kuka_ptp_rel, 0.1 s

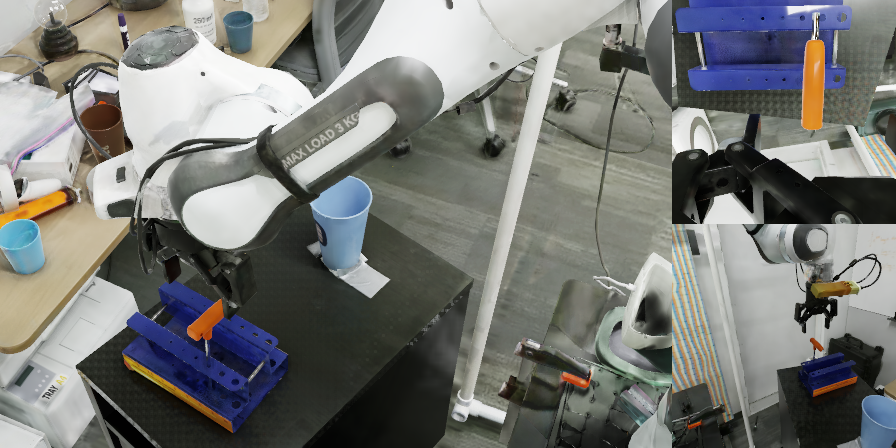R joints 19 15 -5 -117 2 132 -69, 574 139 215, 0 0 -100, -99 15 0, 88. Camera 165 617 985, 30 -61 -73, -90 -44 0

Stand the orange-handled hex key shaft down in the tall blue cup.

PTP_REL {A1 -0.04, A2 0.66, A3 0.03, A4 -0.27, A5 0.11, A6 0.91, A7 -0.10}
